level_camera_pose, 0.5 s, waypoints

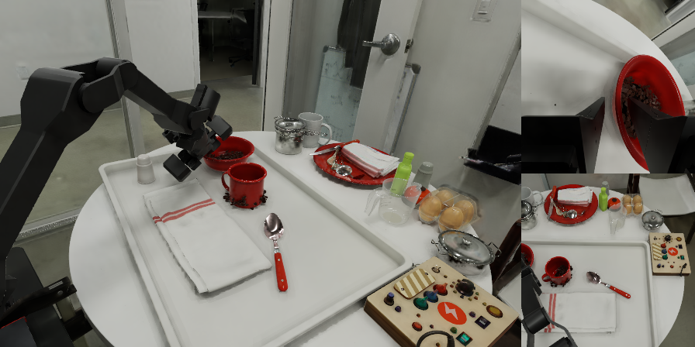R -135 406 782, -2 70 72, 65 -53 54, 27. Camera 461, 3 50 87, 100 -5 0
R466602445498570572565447554027

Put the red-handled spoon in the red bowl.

R468567425510565575586457526045
